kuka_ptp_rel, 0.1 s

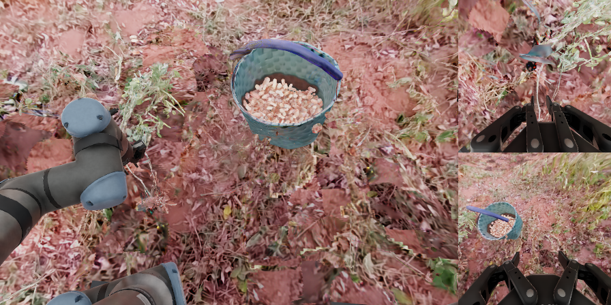R joints -71 -52 -112 -76 82 16, 373 -360 485, 51 2 -86, 2 -100 -1, 88. L joints -68 -80 -143 -38 94 -24, 374 336 134, 13 13 -98, 72 -69 0, 30. Camera 75 6 813, 47 6 -88, 8 -100 -3

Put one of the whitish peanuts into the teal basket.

L: PTP_REL {A1 -0.14, A2 -1.13, A3 1.62, A4 -0.21, A5 0.00, A6 0.39}
L: GRIP(29.9)
